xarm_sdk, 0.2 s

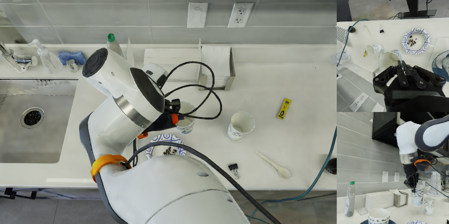R 509 113 212, 8 -44 -90, -10 89 -44, 7. Camera 204 112 852, 45 1 -89, 2 -100 -1
arm.set_servo_cartesian([509.0, 112.7, 212.2, -153.7, 1.7, -172.9])
arm.set_gripper_position(74)

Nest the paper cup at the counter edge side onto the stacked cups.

arm.set_servo_cartesian([519.8, 193.7, 239.4, -156.8, 0.1, -173.5])
